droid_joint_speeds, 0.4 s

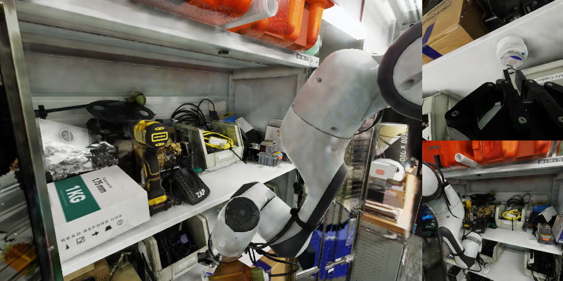R joints 20 42 -7 -109 -94 168 122, 643 168 94, 52 -15 -84, 28 96 1, 15. Camera 167 442 603, 86 -46 -21, -47 -88 1

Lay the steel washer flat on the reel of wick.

[0.00, 0.03, 0.00, 0.03, -0.02, 0.00, 0.02, 0.86]
